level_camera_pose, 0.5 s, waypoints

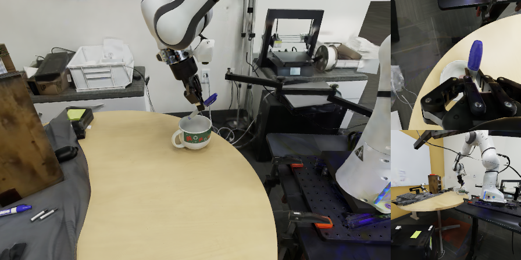R 18 394 703, 38 93 -2, -13 4 -99, 17. Camera 568, 0 57 82, 100 0 0
R505598426538593498487504401017

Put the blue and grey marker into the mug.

R503600429542590494487499401000
